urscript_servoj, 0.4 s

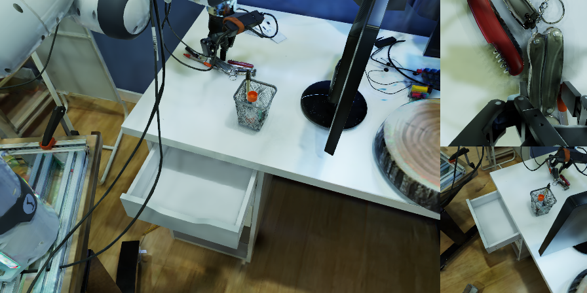R joints 54 74 2 -49 0 117 -73, 435 616 24, -7 -6 -100, -78 -62 10, 43. Camera 362 -338 748, 5 63 -78, 100 -9 0
servoj([0.9351, 1.2841, 0.0268, -0.8566, -0.0084, 2.0504, -1.2668])
rq_move(130)

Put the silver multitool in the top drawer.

servoj([0.9383, 1.2937, 0.0240, -0.8472, -0.0112, 2.0623, -1.2633])
rq_move(254)
